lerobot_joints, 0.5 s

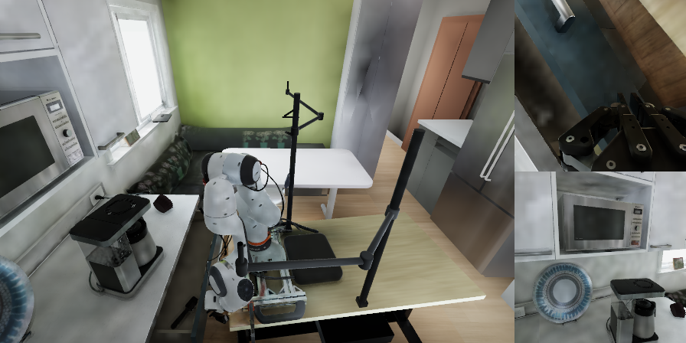R joints 42 15 20 -153 -72 139 82, 221 264 -80, 45 -30 -84, -60 60 -53, 14. Camera 79 891 976, -8 -86 -50, -100 9 0
{"j1.pos": 42.1, "j2.pos": 15.2, "j3.pos": 20.2, "j4.pos": -153.5, "j5.pos": -71.7, "j6.pos": 139.3, "j7.pos": 81.5, "grip.pos": 16}

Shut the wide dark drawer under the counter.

{"j1.pos": 43.7, "j2.pos": 18.3, "j3.pos": 19.5, "j4.pos": -151.7, "j5.pos": -73.1, "j6.pos": 137.9, "j7.pos": 84.8, "grip.pos": 16}
